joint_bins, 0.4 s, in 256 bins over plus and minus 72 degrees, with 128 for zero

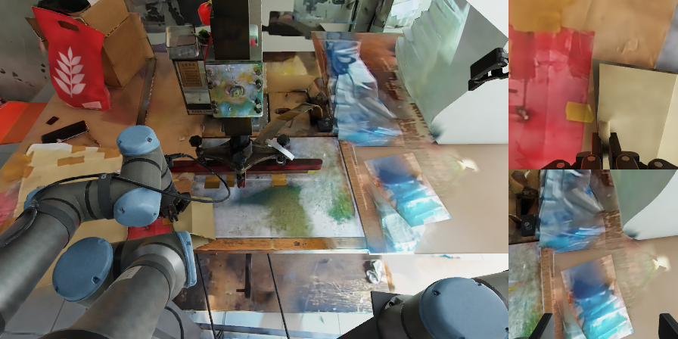R joints -74 -55 -111 -79 82 15, 374 -418 400, 45 -3 -89, -2 -100 2, 88. L joints -73 -52 -157 -63 91 -8, 208 277 35, 0 0 -100, 42 -91 0, 9. Camera -138 -6 739, 61 8 -79, 12 -99 -1

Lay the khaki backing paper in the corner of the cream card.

128 128 128 128 128 128 255 120 130 139 115 128 119 0
